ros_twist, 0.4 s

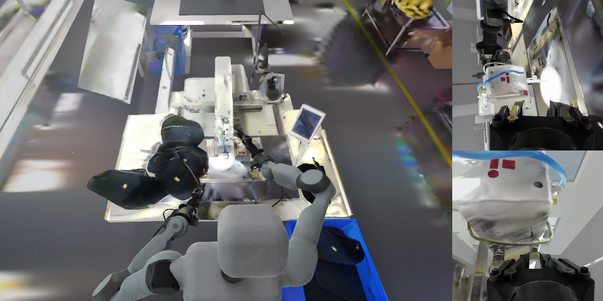R 769 -73 251, 85 52 2, -2 0 100, 19. L 431 124 217, 82 -39 -42, -38 18 -91, 44. Camera -83 27 1441, 52 -2 -86, -2 -100 1

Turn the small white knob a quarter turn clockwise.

right_twist: {linear: {x: 0.006, y: 0.000, z: 0.002}, angular: {x: 0.00, y: 0.67, z: 0.00}}
right_gripper: {position: 0.007}
left_twist: {linear: {x: 0.000, y: 0.000, z: 0.000}, angular: {x: 0.00, y: 0.00, z: 0.00}}
left_gripper: {position: 0.045}
